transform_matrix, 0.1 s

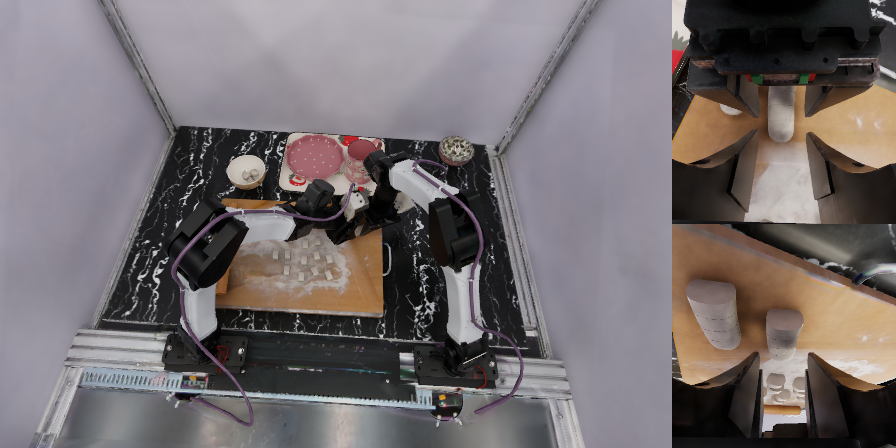R 356 -72 53, -6 13 -99, -92 -40 1, 44. L 340 -39 62, 32 -75 -58, -92 -39 0, 44. Camera -162 1 934, 51 0 -86, 4 -100 2
right matrix: 0.395 -0.917 -0.061 0.356 -0.908 -0.399 0.127 -0.072 -0.141 0.006 -0.990 0.053; gripper: 0.044
left matrix: 0.225 -0.922 0.315 0.340 -0.529 -0.387 -0.755 -0.039 0.818 0.003 -0.575 0.062; gripper: 0.044

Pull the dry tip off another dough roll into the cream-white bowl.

right matrix: 0.393 -0.917 -0.066 0.357 -0.908 -0.398 0.130 -0.071 -0.145 0.009 -0.989 0.041
left matrix: 0.225 -0.923 0.312 0.344 -0.531 -0.385 -0.755 -0.044 0.817 0.004 -0.577 0.050
